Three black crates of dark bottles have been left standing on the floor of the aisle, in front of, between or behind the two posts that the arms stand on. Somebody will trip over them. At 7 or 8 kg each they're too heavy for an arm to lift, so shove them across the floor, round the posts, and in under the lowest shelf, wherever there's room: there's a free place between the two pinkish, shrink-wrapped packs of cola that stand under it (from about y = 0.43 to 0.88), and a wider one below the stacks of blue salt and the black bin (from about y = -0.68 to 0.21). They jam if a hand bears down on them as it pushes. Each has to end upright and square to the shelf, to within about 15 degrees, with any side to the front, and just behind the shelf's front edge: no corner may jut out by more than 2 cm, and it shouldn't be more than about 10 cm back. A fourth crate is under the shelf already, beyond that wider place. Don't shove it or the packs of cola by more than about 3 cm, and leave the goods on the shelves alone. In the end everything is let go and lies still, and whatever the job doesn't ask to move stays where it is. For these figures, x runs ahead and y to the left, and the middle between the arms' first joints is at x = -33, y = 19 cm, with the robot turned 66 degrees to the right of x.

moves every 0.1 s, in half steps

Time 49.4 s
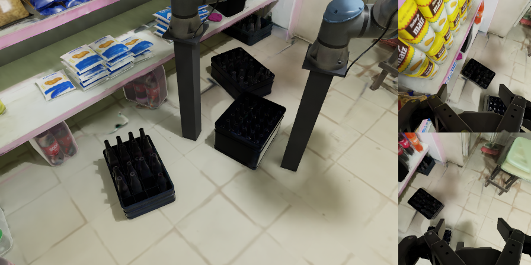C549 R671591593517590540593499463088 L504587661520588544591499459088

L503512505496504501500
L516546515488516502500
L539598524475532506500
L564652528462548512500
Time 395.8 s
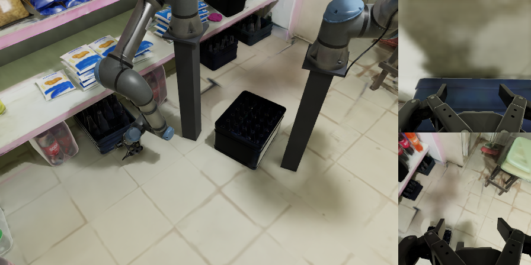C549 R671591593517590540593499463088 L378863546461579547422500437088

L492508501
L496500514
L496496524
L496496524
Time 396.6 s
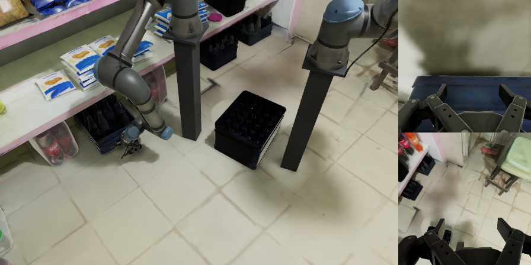C549 R671591593517590540593499463088 L377862548461580547423500437088

L500500500500500500500
L500500500
L501498504
L507500497
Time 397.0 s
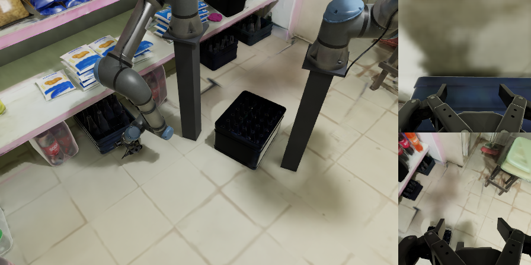C549 R671591593517590540593499463088 L377862548461580547423500437088

hold
L497498506
L496496514
L495494519
L495494519
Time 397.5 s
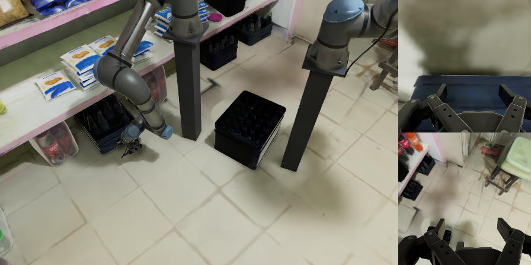C549 R671591593517590540593499463088 L377862549462580546423500437088

L494494523
L492494527
L493494529
L500500500500500500500
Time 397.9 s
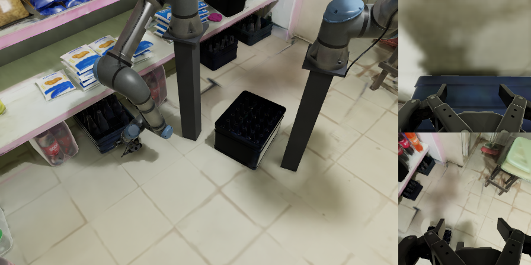C549 R671591593517590540593499463088 L377862550462580546423499437088

L500500500
L510504485
L507504483
L502500498502500500500
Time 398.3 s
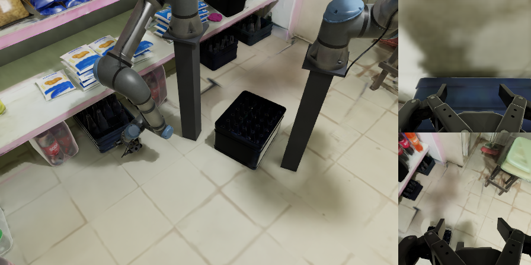C549 R671591593517590540593499463088 L377862549462580546423499437088

L499498508504500499500
L495496519
L495496519
L495494517
